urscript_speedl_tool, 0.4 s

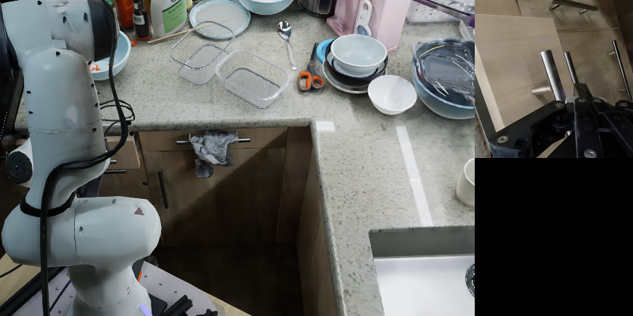R -379 1233 868, 24 80 55, -26 60 -76, 0. Camera 1137, 0 81 59, 100 0 0

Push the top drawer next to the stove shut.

speedl(in_tool([-0.026, -0.049, 0.043, 0.26, -0.07, -0.13]), a=5)
rq_move(255)
